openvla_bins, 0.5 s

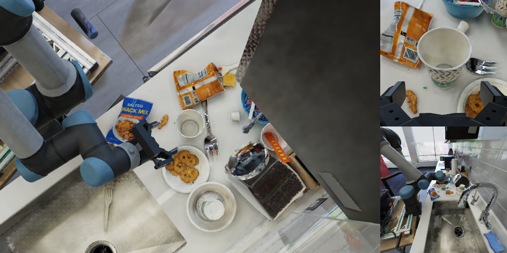R -71 32 1361, 58 -29 76, 57 81 -13, 85. Camera 1660, 0 -15 -99

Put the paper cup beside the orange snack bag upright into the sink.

136 125 138 128 128 128 255
